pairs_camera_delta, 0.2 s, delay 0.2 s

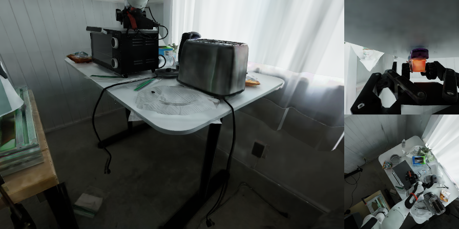R -228 -487 886, -37 -2 93, -92 17 -36, 74. Camera 243, 3 -88 -48

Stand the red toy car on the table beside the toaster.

position x=-1 y=-6 z=-2 rotation rx=+1.2 ry=-1.1 rz=+0.0 grip=-44
